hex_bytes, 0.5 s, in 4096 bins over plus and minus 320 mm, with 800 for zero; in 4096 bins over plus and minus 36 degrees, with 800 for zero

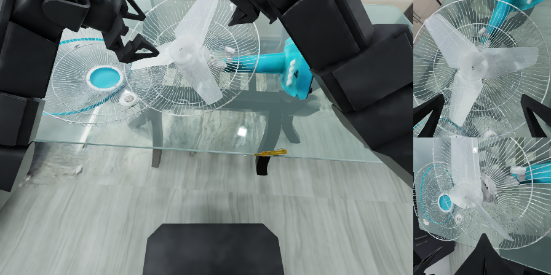R 57 226 436, -47 79 39, 84 54 -10, 0. L -138 245 417, 58 66 48, 36 32 -88, 99. Base. Camera 488, 0 86 50, 100 1 0

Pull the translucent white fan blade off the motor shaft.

800800800800800800FFF80080080080080080002989C8157E8
